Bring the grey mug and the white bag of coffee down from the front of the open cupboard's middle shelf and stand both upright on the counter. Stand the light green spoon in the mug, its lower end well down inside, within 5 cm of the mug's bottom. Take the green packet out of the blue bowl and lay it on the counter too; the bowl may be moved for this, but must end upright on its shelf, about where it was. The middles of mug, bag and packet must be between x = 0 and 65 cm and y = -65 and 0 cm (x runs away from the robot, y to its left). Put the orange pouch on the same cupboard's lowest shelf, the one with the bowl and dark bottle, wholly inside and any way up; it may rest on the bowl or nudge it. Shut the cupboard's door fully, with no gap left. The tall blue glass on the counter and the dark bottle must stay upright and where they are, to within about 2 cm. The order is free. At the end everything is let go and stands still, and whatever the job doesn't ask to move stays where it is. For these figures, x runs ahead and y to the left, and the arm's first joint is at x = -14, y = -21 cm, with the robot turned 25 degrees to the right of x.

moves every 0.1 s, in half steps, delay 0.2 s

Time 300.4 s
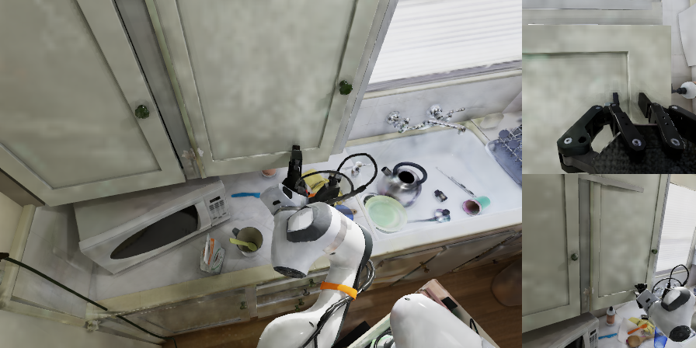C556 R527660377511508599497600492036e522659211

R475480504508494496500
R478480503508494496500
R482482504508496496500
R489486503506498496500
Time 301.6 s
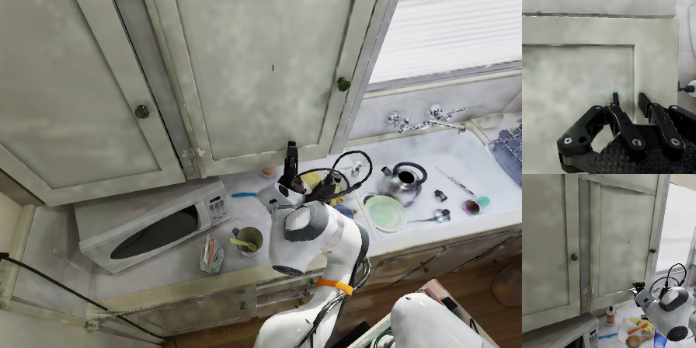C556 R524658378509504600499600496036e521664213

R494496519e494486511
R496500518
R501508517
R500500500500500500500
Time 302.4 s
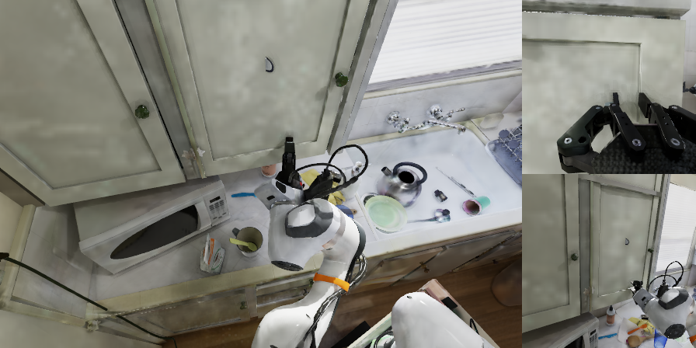C556 R523656380507502600503600497036e520665215

R508500471
R511502455
R516502446
R519502443
R521502448e537462432
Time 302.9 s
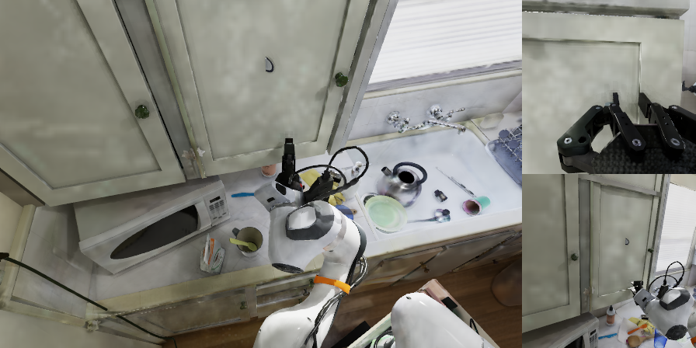C556 R522655378506502600502600498036e521665213

R522506459e531460443
R521510467
R524520472492504504500
R523526474492506504500
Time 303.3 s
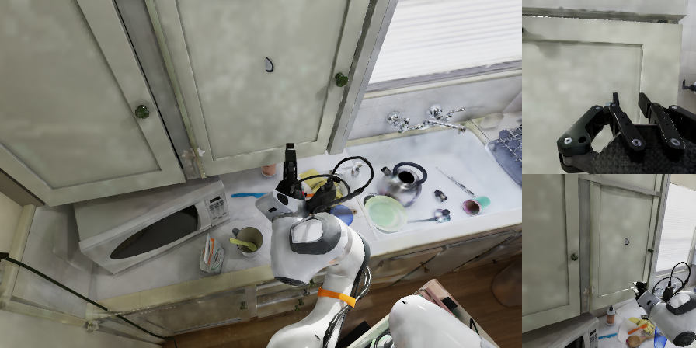C556 R523653372505499600504600501036e525665207

R521526473492506506500
R520526473492504506500
R518528478490504505500
R518530483490504505500e518446470
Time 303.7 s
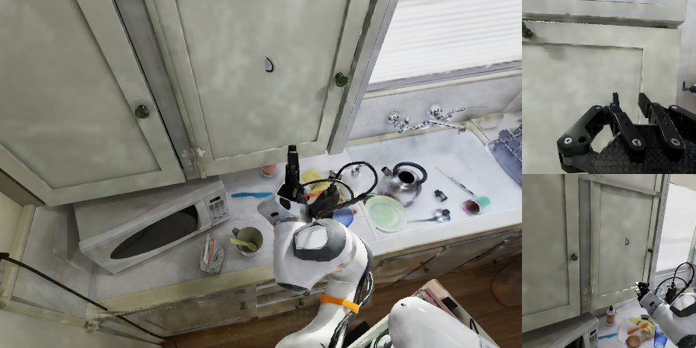C556 R524652369506498600504600502036e527665204

R516530489490506505500
R518532491490506505500
R517538493487506506500
R515538492485506506500
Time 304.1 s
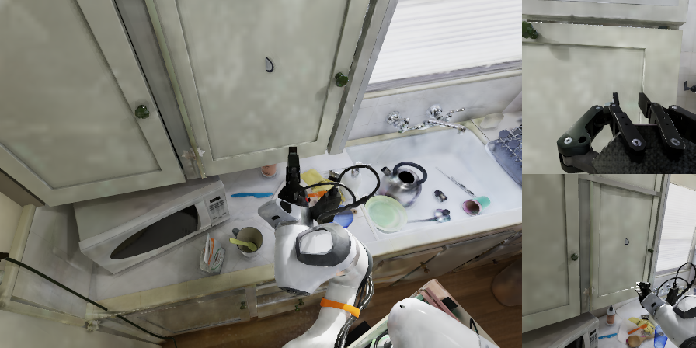C556 R524651368505496600504600503036e528665202

R513534494485504506500
R506530494487502506500
R505526497489502507500
R502518501492502506500
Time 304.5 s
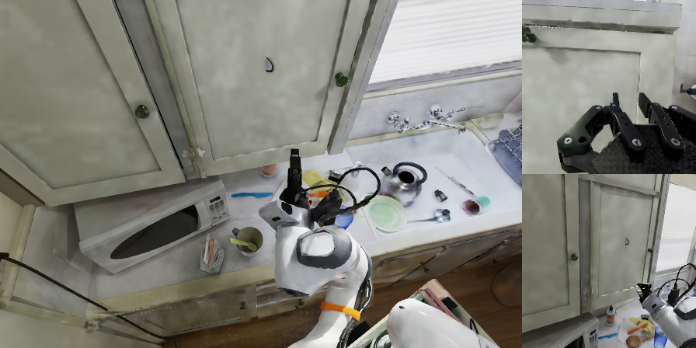C556 R526653367507498600505600502036e530662200

R501510503
R499504504
R497498503
R497494503
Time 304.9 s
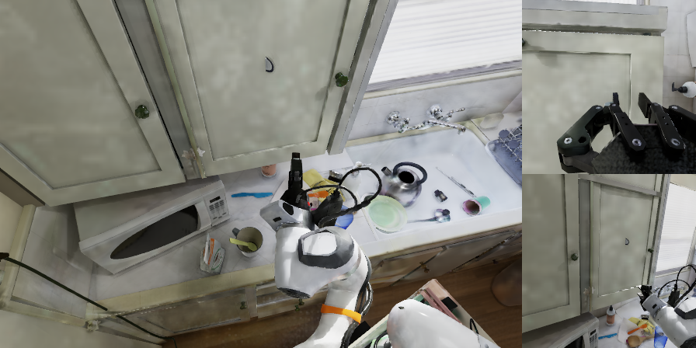C556 R526656367508503600502600497036e530657199

R497492503
R497492503
R497492503
R497492503
R497492503
R499492502
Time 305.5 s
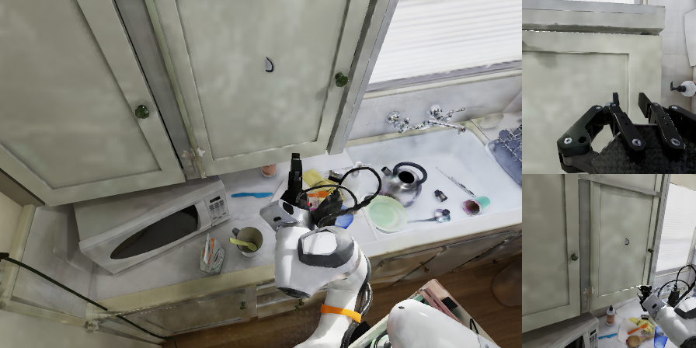C556 R526657367508504600501600496036e530656199

R501494503
R501494503
hold
hold
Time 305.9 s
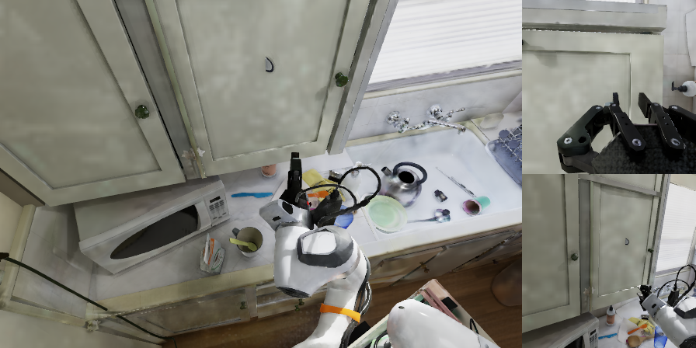C556 R526656367508503600502600497036e530656199

hold
hold
hold
hold
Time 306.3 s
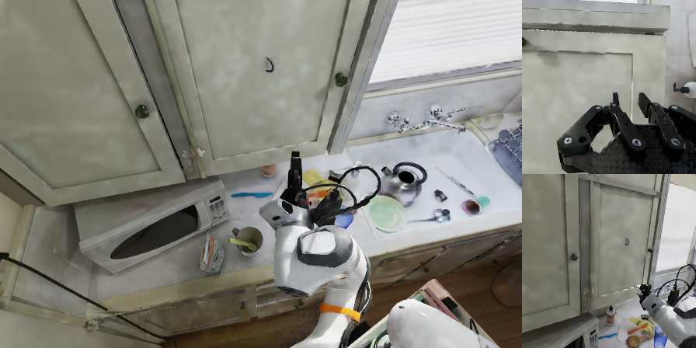C556 R526655367508502600502600498036e530657199

hold
R499504497
R499504497
hold
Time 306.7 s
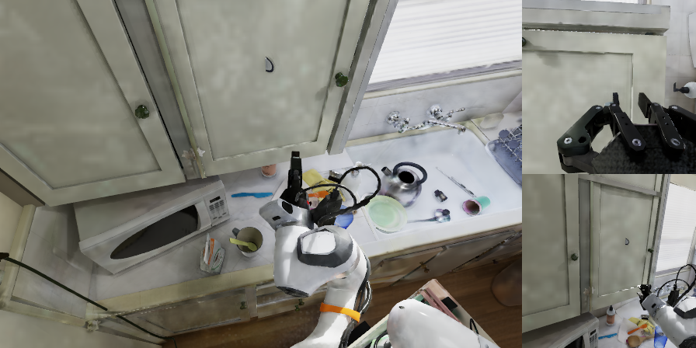C556 R526655367508502600503600498036e530657199

hold
hold
hold
hold
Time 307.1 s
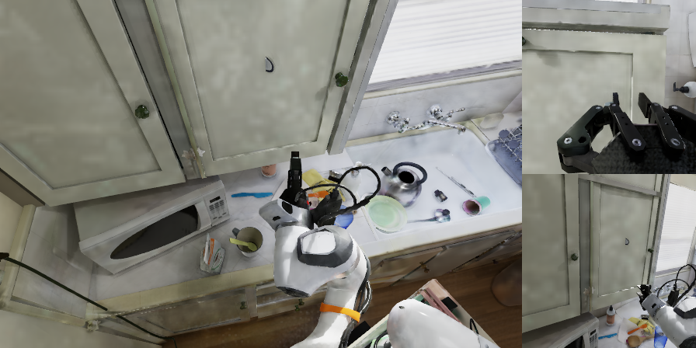C556 R526655367508502600502600498036e530657199

hold
hold
